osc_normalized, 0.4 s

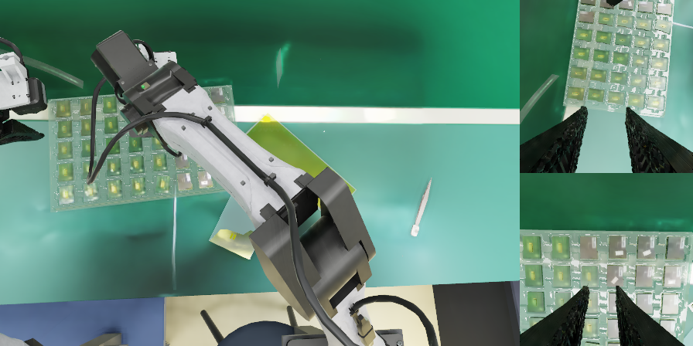R 412 70 45, 34 4 -94, 11 -99 -1, 32. L 381 264 90, 8 -51 -86, -98 -20 3, 45. Camera 131 -2 712, 26 -13 -96, -4 -99 12

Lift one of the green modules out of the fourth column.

[0.007, 0.039, -0.064, 0.000, 0.016, 0.003, 0.34, 0.013, -0.006, -0.034, 0.000, -0.003, -0.059, 0.06]
